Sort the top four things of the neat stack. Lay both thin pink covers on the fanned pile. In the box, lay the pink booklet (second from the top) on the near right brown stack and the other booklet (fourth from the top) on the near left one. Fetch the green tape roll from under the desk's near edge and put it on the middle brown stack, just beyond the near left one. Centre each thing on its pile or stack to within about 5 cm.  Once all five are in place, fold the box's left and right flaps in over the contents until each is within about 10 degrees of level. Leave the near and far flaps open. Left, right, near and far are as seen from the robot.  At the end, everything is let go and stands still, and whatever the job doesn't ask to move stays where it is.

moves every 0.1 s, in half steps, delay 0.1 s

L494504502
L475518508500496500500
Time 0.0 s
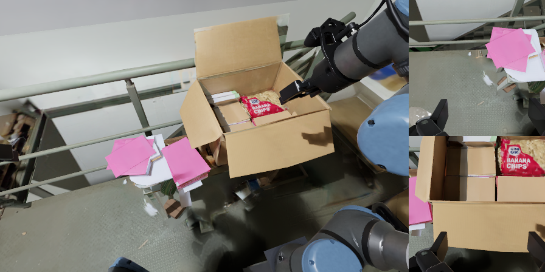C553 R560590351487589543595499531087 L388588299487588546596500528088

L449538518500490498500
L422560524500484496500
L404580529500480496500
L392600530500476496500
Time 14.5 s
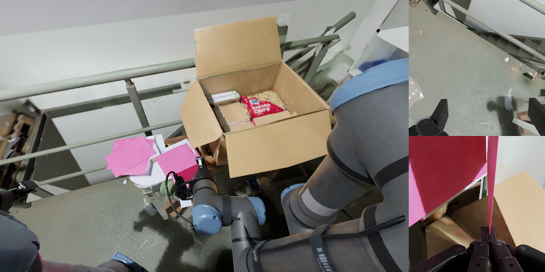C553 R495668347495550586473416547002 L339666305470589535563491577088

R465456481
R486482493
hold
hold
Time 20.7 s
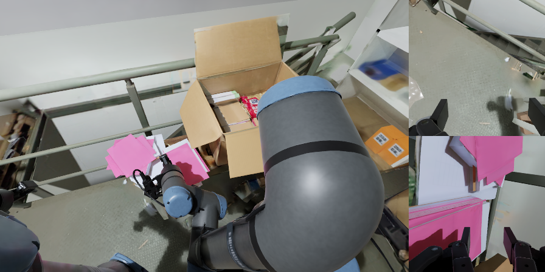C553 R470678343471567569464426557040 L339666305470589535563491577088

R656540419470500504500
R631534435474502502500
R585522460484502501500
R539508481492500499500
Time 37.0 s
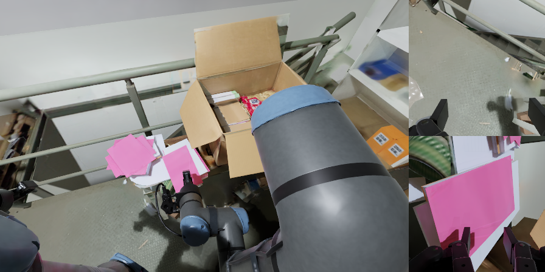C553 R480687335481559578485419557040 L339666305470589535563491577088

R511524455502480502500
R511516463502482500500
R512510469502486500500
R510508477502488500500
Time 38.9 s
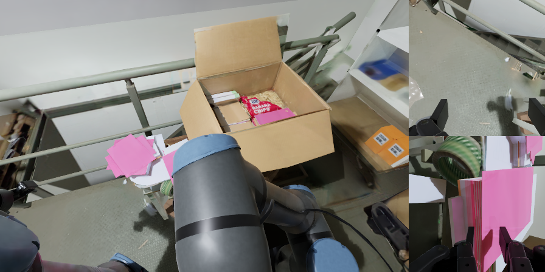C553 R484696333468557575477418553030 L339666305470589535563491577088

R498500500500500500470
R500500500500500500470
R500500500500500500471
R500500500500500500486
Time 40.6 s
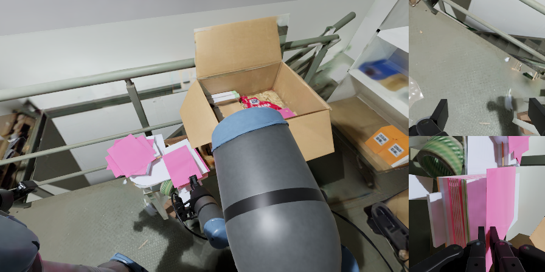C553 R483681335467556576477417551006 L339666305470589535563491577088

R480422523502500502494
R480446505502500502495
R467454486
R453440481
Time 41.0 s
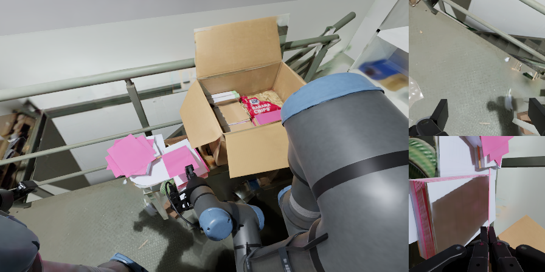C553 R479670337467555577477416550002 L339666305470589535563491577088

R463454485
R484478495
hold
hold
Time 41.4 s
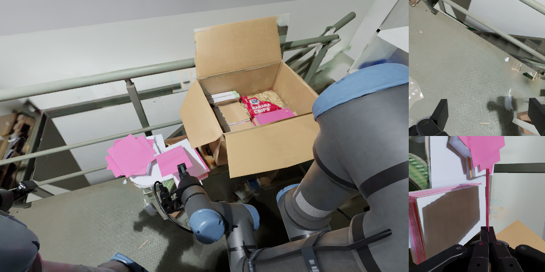C553 R475664335467555577477416550002 L339666305470589535563491577088

hold
R486498503
R447500510498496502498
R392506524498490502498
R346516543500484504498
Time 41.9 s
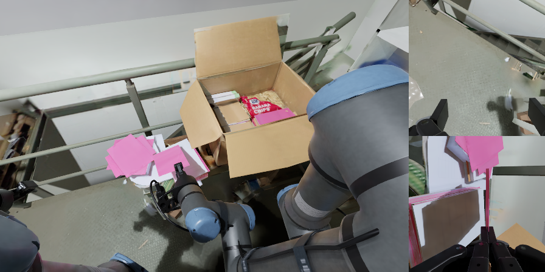C553 R466664337465555576477417550002 L339666305470589535563491577088

R323526565504482506498
R321536585508480507498
R338544601514478507498
R368548601518480507498
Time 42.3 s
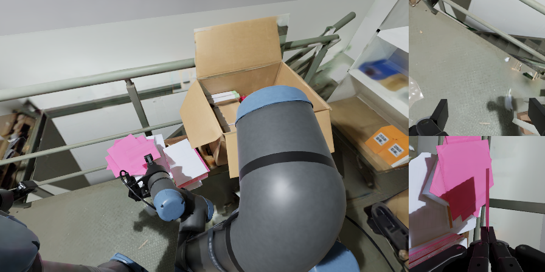C553 R434670351453550573475414543002 L339666305470589535563491577088

R405544589518484507498
R444530560512490505498
R478514528506496500498
R495504508
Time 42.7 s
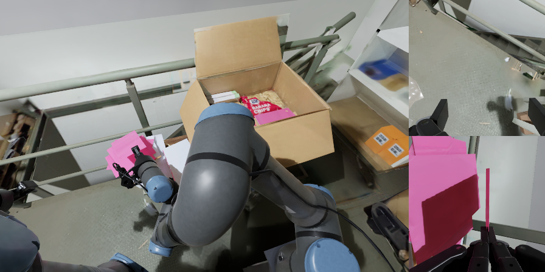C553 R421676363446542573475409534002 L339666305470589535563491577088

hold
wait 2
R500512496
R500524494
R502534494498500500498
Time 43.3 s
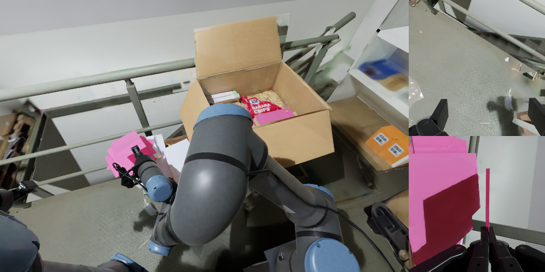C553 R422677363446542573475409534002 L339666305470589535563491577088

R502532494
R504530494496500498498
R505532492494500496498
R507534490494500496498
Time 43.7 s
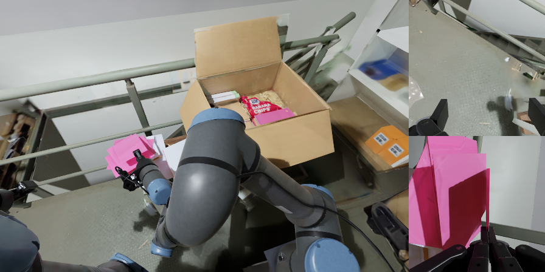C553 R422682362447544572474410536002 L339666305470589535563491577088

R507532490494498496498
R507534492494498496497
R504534494492500493497
R506538494492500493496
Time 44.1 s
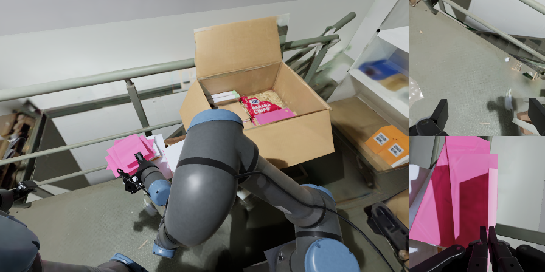C553 R423688361448549570471413539005 L339666305470589535563491577088

R506532494494500496495
R504534494494500496495
R504536496492500493494
R502532496492500493494
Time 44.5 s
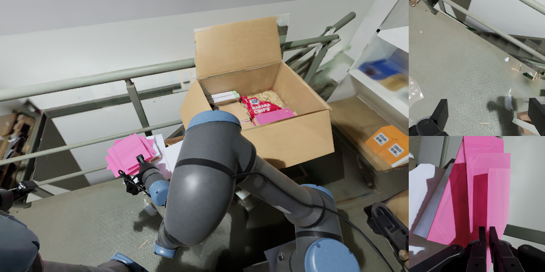C553 R424693360449553568469415542007 L339666305470589535563491577088

R502518498
R502508500
R506500496500500500514
R509496491500500500513
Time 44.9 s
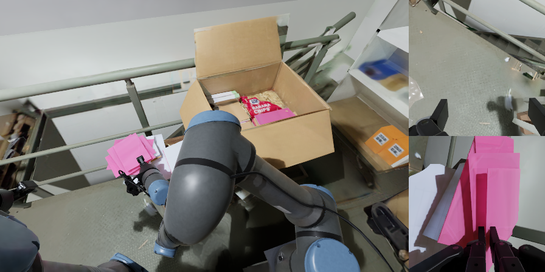C553 R424695360450554567468416544007 L339666305470589535563491577088

R515484481500500500528
R516470475500500500523
R525436466500500500515
R529410458500500500505
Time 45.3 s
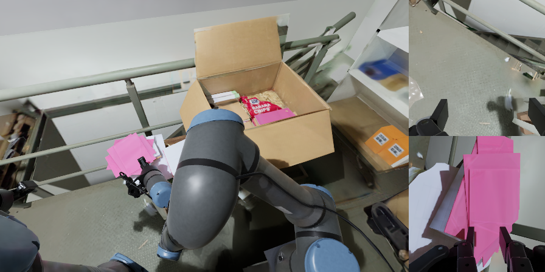C553 R427691356450555567467416544035 L339666305470589535563491577088

R531382456500500502465
R527378462500500502465
R516418479502500502465
R505464492502500500481
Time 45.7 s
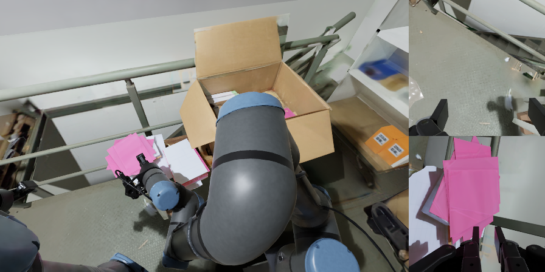C553 R432671349450555567468416544003 L339666305470589535563491577088

hold
hold
hold
hold
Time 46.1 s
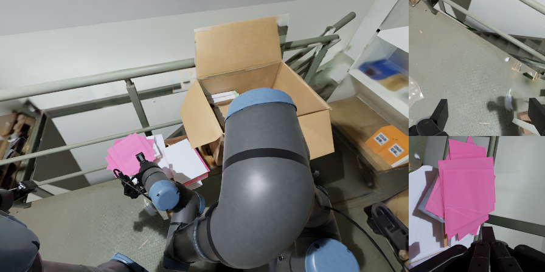C553 R432671349450554567467416543000 L339666305470589535563491577088

R500498500498500500500
R503500508494500496500
R511502517491502491500
R520504528485502485500
R530506532481502483500
R542504535476504478500
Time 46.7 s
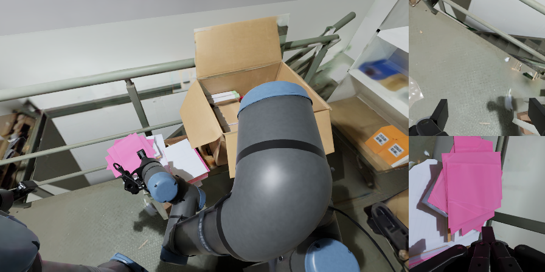C553 R435672353455564563461423551000 L339666305470589535563491577088

R554502534474506478500
R566498531470508478500
R578494528468508478500
R587490520465510479500
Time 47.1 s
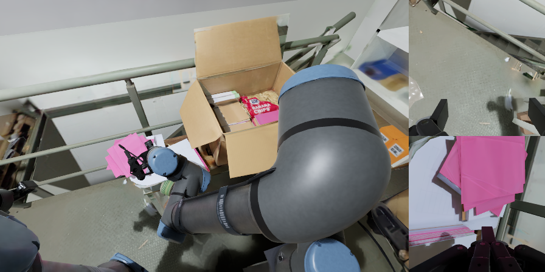C553 R447672358468580551453440565000 L339666305470589535563491577088

R589484512465510481500
R588482502467512484500
R582480498469510486500
R573480493473510488500
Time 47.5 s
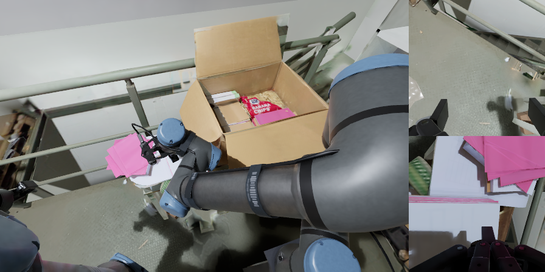C553 R463669359481592534452461579000 L339666305470589535563491577088

R557484494479508490500
R536488495488506495500
R516494497
R504498498
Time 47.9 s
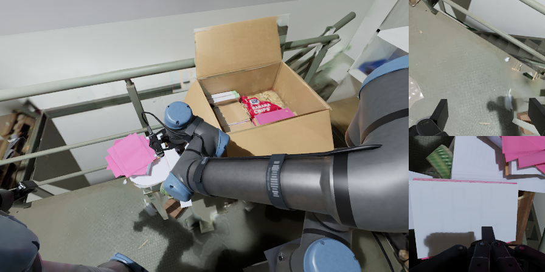C553 R470667358486596526454471584000 L339666305470589535563491577088

hold
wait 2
R495510512498500498500
R479534543494500496500
R460570581490500493500
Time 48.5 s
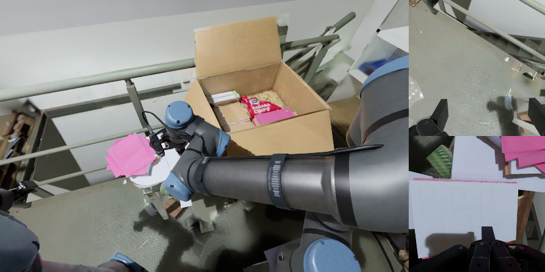C553 R469668361487596525454472584000 L339666305470589535563491577088

R454602613488500493500
R461622622486502493500
R474618610486502493500
R487588575490502495500
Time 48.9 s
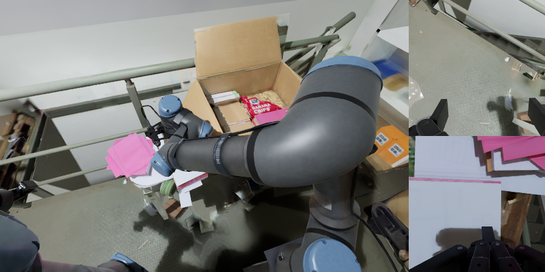C553 R461688381491598517454481587000 L339666305470589535563491577088

R495544536
R501514508
hold
hold
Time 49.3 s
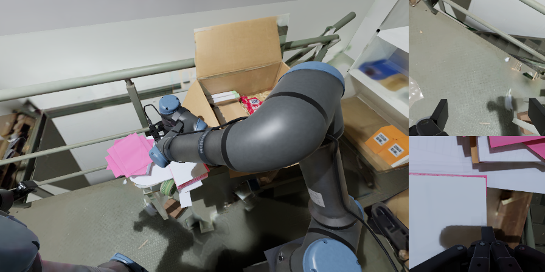C553 R461693386492598515454483587000 L339666305470589535563491577088

hold
R500504500
R500506500
R502506500
R502504500
hold
R500504500
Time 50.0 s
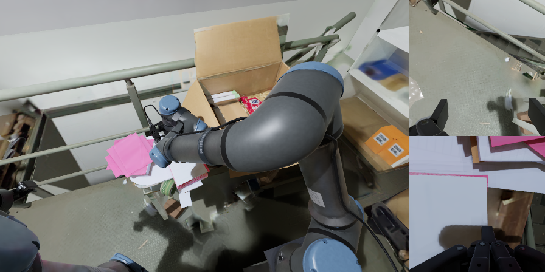C553 R461694386492598515454483587000 L339666305470589535563491577088

R500504500
R500504500
R500504500
R500504500
hold
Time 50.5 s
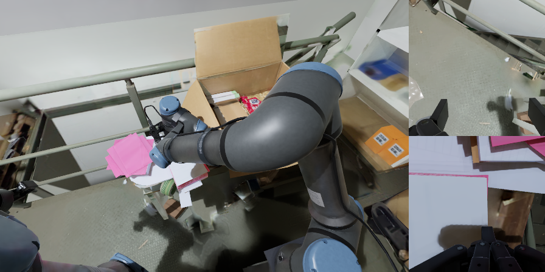C553 R461695386492598515454483587000 L339666305470589535563491577088

R500500500
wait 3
R500496502
R498492504
R495492508
R493492510
R495496510
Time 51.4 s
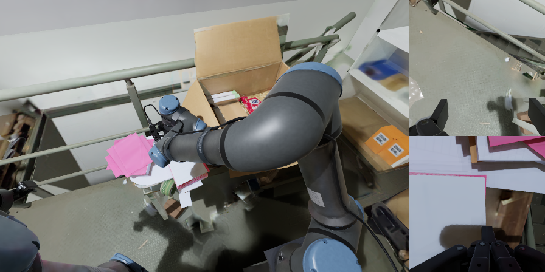C553 R460694387492599515454483587000 L339666305470589535563491577088

R495496508
R496498506
R496498506
R498502504
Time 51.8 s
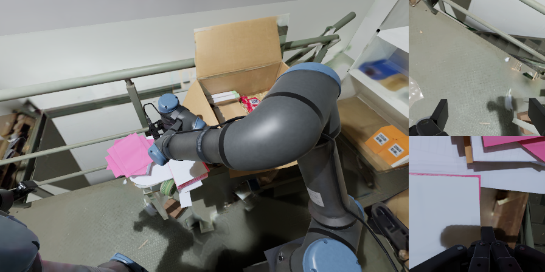C553 R460694388492599515454483587000 L339666305470589535563491577088

R498500506
R498500506
R496500506
R496502506
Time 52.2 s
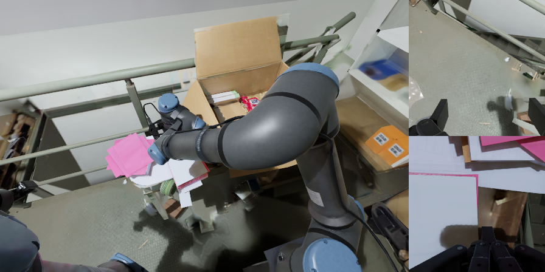C553 R460694388492599515454483587000 L339666305470589535563491577088

R496502506
R496500506
R498500504
R498500504
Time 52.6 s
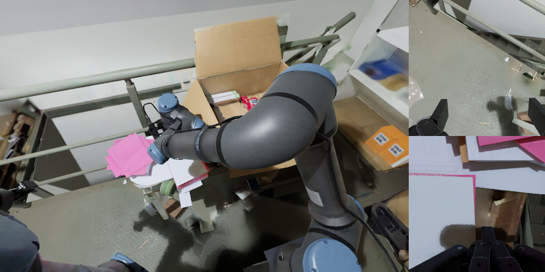C553 R459695389492599515454483587000 L339666305470589535563491577088

R498502504
R498502504
R498502504
hold
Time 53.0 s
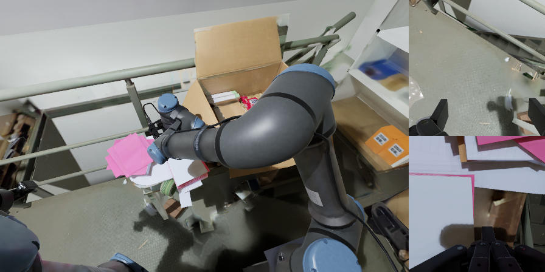C553 R459695390492599515454483587000 L339666305470589535563491577088

R498498502
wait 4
R503498492
R507498484
R512498477
R510498475
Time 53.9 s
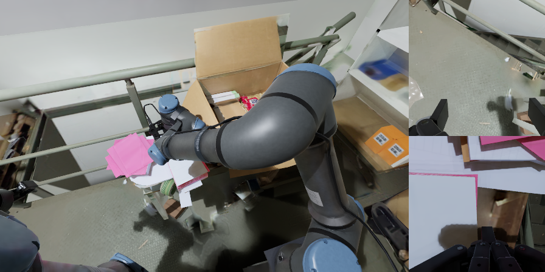C553 R460695388492599515454483587000 L339666305470589535563491577088

R512498475
R512500475
R512500475
R512500475
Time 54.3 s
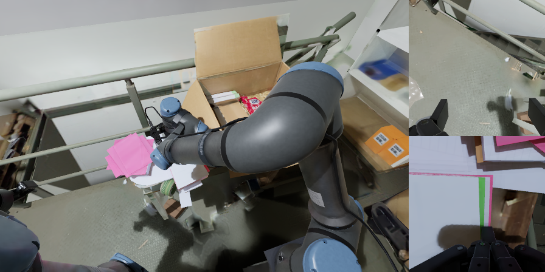C553 R462695384492598515454483587000 L339666305470589535563491577088

R509494481
R507486488
R505468488506500502514
R509456483510500505508
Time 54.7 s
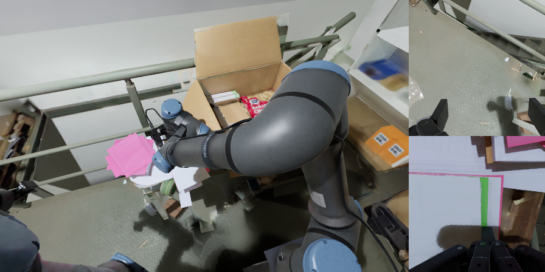C553 R463693381492598516454482587000 L339666305470589535563491577088

R514448475521500512516
R516452471529500516500
R519454465535500519515
R519456465535500519509
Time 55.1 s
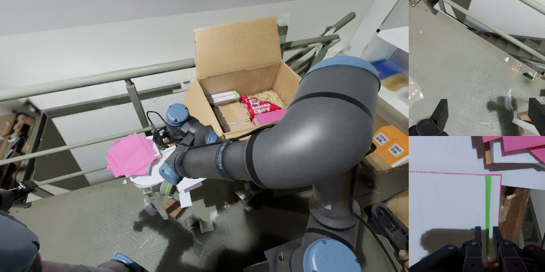C553 R466684376483593532456464582016 L339666305470589535563491577088

R521456465533500518515
R519456465533500518508
R521456463533500518516
R521456463535500519509
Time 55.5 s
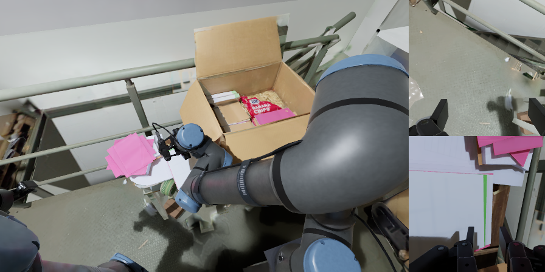C553 R469676370473582550461443572031 L339666305470589535563491577088

R514472477521500512508
R505488490510500505500
hold
hold
